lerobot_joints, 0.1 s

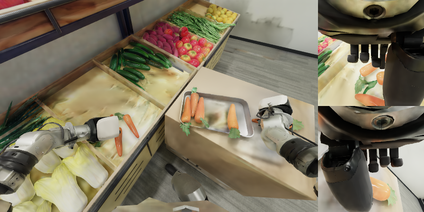R joints -34 -60 55 26 -50 40 22, 315 -444 359, -11 -52 -85, 98 -22 1, 31, tips -28 85 182, -25 132 192, -32 92 126, -46 99 117, -68 102 119. L joints -17 66 -26 16 103 -37 33, 291 280 329, 5 25 -97, -24 94 23, 70, tips -66 -64 183, -69 -151 190, -57 -90 120, -70 -97 107, -91 -102 104. Camera 77 22 830, 58 3 -81, 0 -100 -4
{"right_j1.pos": -33.7, "right_j2.pos": -59.5, "right_j3.pos": 54.8, "right_j4.pos": 26.2, "right_j5.pos": -50.2, "right_j6.pos": 40.4, "right_j7.pos": 21.7, "right_grip.pos": 33, "right_thumb_x.pos": -28.0, "right_thumb_y.pos": 85.1, "right_thumb_z.pos": 182.4, "right_index_x.pos": -24.7, "right_index_y.pos": 131.6, "right_index_z.pos": 191.6, "right_middle_x.pos": -31.6, "right_middle_y.pos": 92.0, "right_middle_z.pos": 126.2, "right_ring_x.pos": -45.9, "right_ring_y.pos": 98.9, "right_ring_z.pos": 117.4, "right_little_x.pos": -68.0, "right_little_y.pos": 101.7, "right_little_z.pos": 118.7, "left_j1.pos": -16.7, "left_j2.pos": 65.9, "left_j3.pos": -25.5, "left_j4.pos": 16.0, "left_j5.pos": 103.5, "left_j6.pos": -36.7, "left_j7.pos": 32.6, "left_grip.pos": 71, "left_thumb_x.pos": -65.6, "left_thumb_y.pos": -64.1, "left_thumb_z.pos": 182.5, "left_index_x.pos": -68.8, "left_index_y.pos": -151.0, "left_index_z.pos": 189.7, "left_middle_x.pos": -57.0, "left_middle_y.pos": -90.2, "left_middle_z.pos": 120.3, "left_ring_x.pos": -69.5, "left_ring_y.pos": -97.1, "left_ring_z.pos": 106.7, "left_little_x.pos": -90.7, "left_little_y.pos": -102.1, "left_little_z.pos": 103.6}

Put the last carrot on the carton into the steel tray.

{"right_j1.pos": -33.8, "right_j2.pos": -62.6, "right_j3.pos": 54.8, "right_j4.pos": 22.0, "right_j5.pos": -49.8, "right_j6.pos": 40.3, "right_j7.pos": 23.8, "right_grip.pos": 0, "right_thumb_x.pos": -28.1, "right_thumb_y.pos": 84.3, "right_thumb_z.pos": 182.8, "right_index_x.pos": -24.7, "right_index_y.pos": 131.6, "right_index_z.pos": 191.6, "right_middle_x.pos": -31.6, "right_middle_y.pos": 92.0, "right_middle_z.pos": 126.2, "right_ring_x.pos": -45.9, "right_ring_y.pos": 98.9, "right_ring_z.pos": 117.4, "right_little_x.pos": -68.0, "right_little_y.pos": 101.7, "right_little_z.pos": 118.7, "left_j1.pos": -16.7, "left_j2.pos": 65.9, "left_j3.pos": -25.5, "left_j4.pos": 16.0, "left_j5.pos": 103.5, "left_j6.pos": -36.7, "left_j7.pos": 32.6, "left_grip.pos": 69, "left_thumb_x.pos": -65.6, "left_thumb_y.pos": -64.0, "left_thumb_z.pos": 182.6, "left_index_x.pos": -68.8, "left_index_y.pos": -151.0, "left_index_z.pos": 189.7, "left_middle_x.pos": -57.0, "left_middle_y.pos": -90.2, "left_middle_z.pos": 120.2, "left_ring_x.pos": -69.5, "left_ring_y.pos": -97.1, "left_ring_z.pos": 106.6, "left_little_x.pos": -90.7, "left_little_y.pos": -102.1, "left_little_z.pos": 103.6}
